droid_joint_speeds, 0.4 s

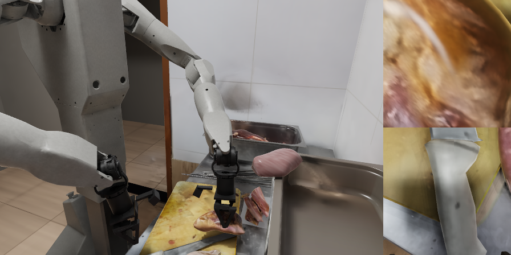R joints -41 -56 93 103 -66 -40 -22, 411 -204 119, 26 11 -96, 70 -71 10, 60. L joints 51 23 -89 -63 -42 -17 44, 598 15 94, 14 -21 -97, -34 91 -25, 70. Torso joints -37. Base. Head 7 63. Camera 834 -573 640, -49 80 -34, 85 53 0

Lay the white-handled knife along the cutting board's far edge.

[-0.05, 0.05, 0.11, -0.17, 0.28, 0.03, 0.33, 0.32, 0.00, 0.00, 0.01, 0.00, 0.00, 0.00, 0.00, 0.67, 0.000, 0.000, 0.000, 0.000, 0.00, 0.00]
